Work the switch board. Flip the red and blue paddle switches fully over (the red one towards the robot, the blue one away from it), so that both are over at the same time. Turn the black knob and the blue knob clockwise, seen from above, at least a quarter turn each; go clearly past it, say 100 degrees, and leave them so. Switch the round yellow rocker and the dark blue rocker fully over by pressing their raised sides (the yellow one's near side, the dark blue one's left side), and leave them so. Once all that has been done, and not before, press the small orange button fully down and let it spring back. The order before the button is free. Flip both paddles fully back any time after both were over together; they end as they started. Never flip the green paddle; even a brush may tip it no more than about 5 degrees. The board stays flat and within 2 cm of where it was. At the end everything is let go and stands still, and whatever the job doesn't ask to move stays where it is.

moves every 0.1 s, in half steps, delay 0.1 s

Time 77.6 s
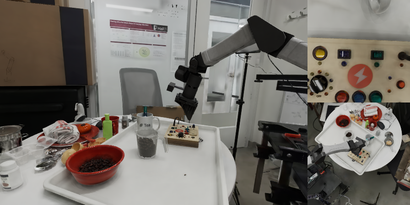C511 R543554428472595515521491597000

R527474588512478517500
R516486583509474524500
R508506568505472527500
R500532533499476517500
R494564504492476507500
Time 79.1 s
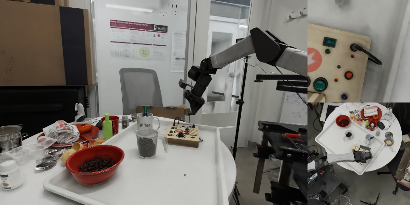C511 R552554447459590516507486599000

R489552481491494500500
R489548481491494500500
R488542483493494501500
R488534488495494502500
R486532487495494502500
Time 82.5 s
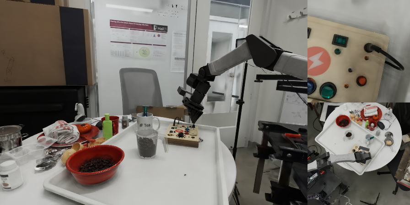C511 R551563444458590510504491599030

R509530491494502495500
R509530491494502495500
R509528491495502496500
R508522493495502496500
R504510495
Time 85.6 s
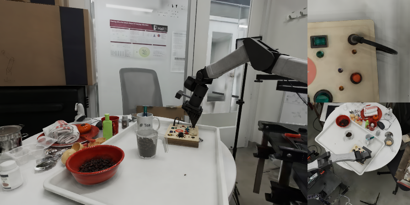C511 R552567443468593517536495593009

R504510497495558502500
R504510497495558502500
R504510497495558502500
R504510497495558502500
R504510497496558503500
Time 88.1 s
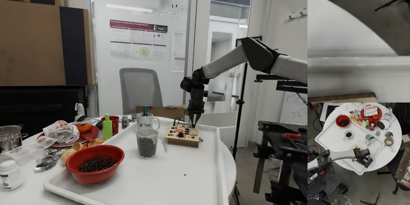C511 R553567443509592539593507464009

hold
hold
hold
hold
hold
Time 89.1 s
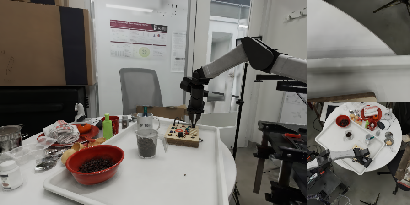C511 R553567443510591540592507462013

R498500499497498501513
R495494502
R494494504
R494494504
R493494501
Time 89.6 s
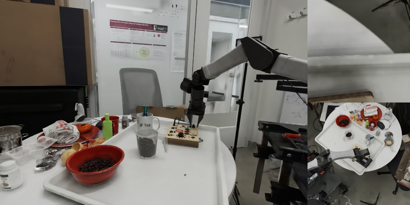C511 R553567443510591539592506462030

R490474506503486504500
R489456510503472504500
R485432517507462503500
R481408526513458506500
R476404533517456506500
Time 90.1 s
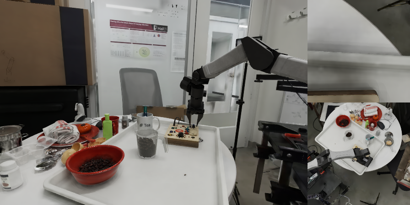C511 R552567442506592538596505473030

R471404539521454508500
R459408545528454507500
R447418548532454506500
R438422546535456505500
R432422545537454506500
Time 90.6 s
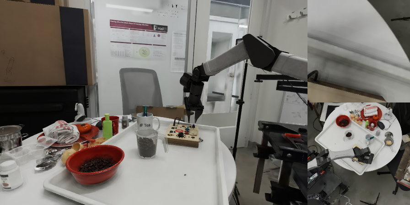C511 R550563445497591542600503499030

R427432543536454508500
R428442541534452507500
R446462534526458506500
R466482526519464502500
R479492521513474501500
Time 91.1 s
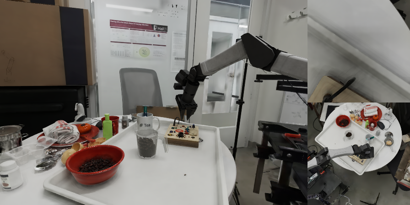C511 R540560447485585550596502527030

R487504514508482502500
R492512507504490500500
R494518504502494501500
R496520503
R498524504
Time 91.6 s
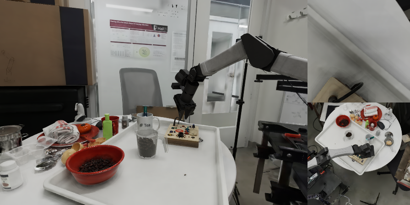C511 R539561448481584550594500535030

R498522504502498501500
R496518505
R497522501
R500524500500500500500
R499522502
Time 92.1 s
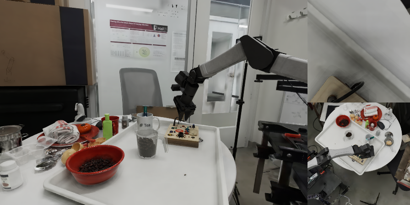C511 R539562448481585550593500536030

R502522501
R499518502
R498512504
R496510503
R496510503
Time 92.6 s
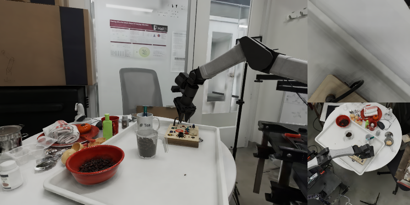C511 R539564448481585549593500536030

R499510502
R502512501
R502510496
R501506498
hold
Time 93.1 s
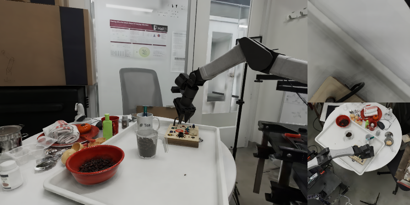C511 R539565448481585550593501536030

hold
hold
R500500500498500499471
R502502501499500497471
R503502499499500497485
R502496501
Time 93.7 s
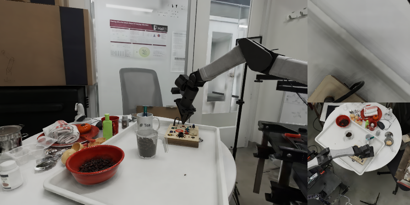C511 R539567448481585549593500536000

R502496501
R503504499499500497500
R506514496
R510524494495500496500
R511532492494500495500
R512542488494500495500
R512546484492500494500
R513550482491500491500
R515550483491500491500
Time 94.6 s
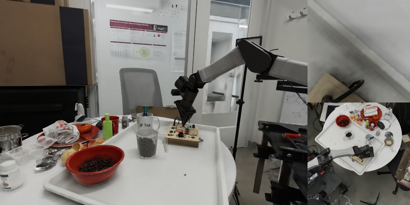C511 R540568447481585548593500536000

R515550483493500492500
R511530490495500496500
R506512496499500497500
R506512496
R507514494
R507514494
R507514494
R507514494
R507514494
R507514494
R507514494
R507514494
R507514494
R507514494
R507514494
R507514494
R498480504504500502540
R491446514508500506540
R483414521512500512540
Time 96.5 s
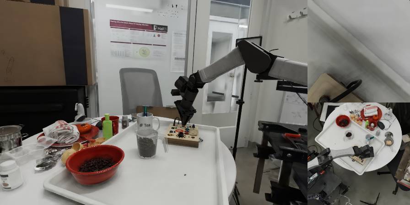C511 R541568448483586549593498536018

R467382522516498518522
R470352517516498517500
R471354519516500517500
R475338515516500514500
R491342496510500511500
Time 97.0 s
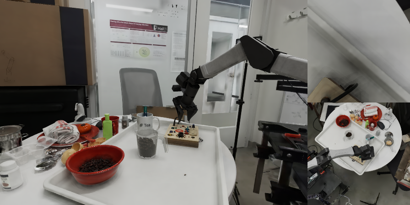C511 R540561450481584551593500536050

R506346478507500508500
R517354464506500507500
R521366461506500507500
R515386467506500507500
R508404473506500507500
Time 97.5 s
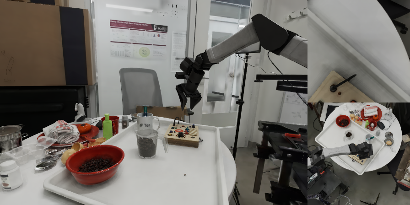C511 R544544444480583552593500536050

R501422485507500508500
R495432491507500508500
R489434499509500509500
R487428505511502510500
R486428507511502510500
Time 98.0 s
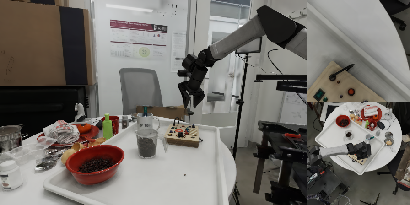C511 R546544442481584551593500536050

R488428507511502510500
R490432506509502509500
R493442506507502508500
R497466505505502504500
R500490500
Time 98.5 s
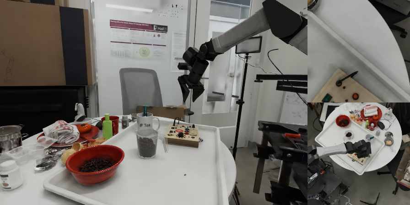C511 R544535442477580555593502536050

R501508498
R503512499
R501512498
R501512498
R501512498
R501510498
R501512498
R501512498
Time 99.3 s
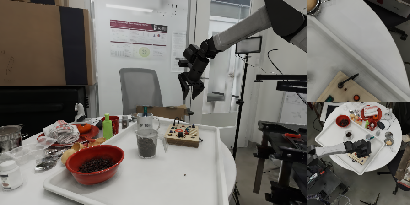C511 R544532443477580556593503536050

R501514498
R501514498
R501514498
R501514498
R501512498
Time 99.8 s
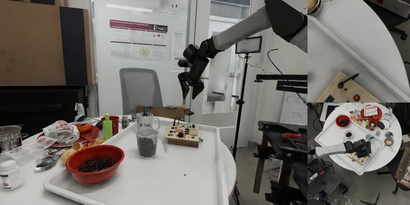C511 R544533443477580555593502536050

R503508499
hold
hold
hold
hold
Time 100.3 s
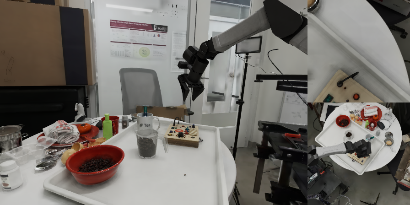C511 R544534442477581555593502536050

hold
hold
hold
hold
hold
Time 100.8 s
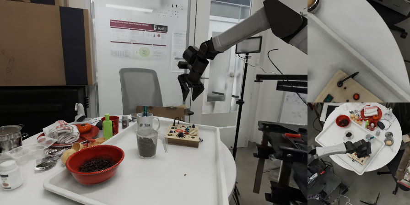C511 R544534442477581555593502536050

done
